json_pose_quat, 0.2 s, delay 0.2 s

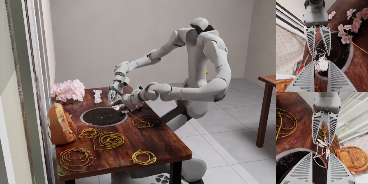R 566 -38 104, 41 77 -49, 70 7 71, 49. L 559 18 113, 43 -74 -52, -71 8 -70, 43. Camera 993 1630 821, -32 -88 -34, -94 34 0
{"right": {"position": [0.566, -0.038, 0.104], "rotation": [0.034, -0.455, -0.732, -0.505], "gripper": 0.049}, "left": {"position": [0.559, 0.018, 0.113], "rotation": [0.018, 0.469, -0.735, 0.490], "gripper": 0.043}}

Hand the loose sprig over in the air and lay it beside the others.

{"right": {"position": [0.567, -0.037, 0.107], "rotation": [0.034, -0.456, -0.729, -0.509], "gripper": 0.006}, "left": {"position": [0.558, 0.019, 0.113], "rotation": [0.023, 0.471, -0.733, 0.491], "gripper": 0.068}}
